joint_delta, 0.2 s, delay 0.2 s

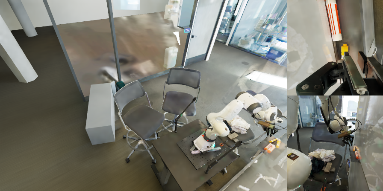R joints -13 19 -7 -117 -37 139 15, 566 -272 195, 0 -45 -89, 12 89 -45, 21. Camera -1005 -416 1484, 33 67 -66, 90 -44 0

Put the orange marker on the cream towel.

R476572502572521501449500
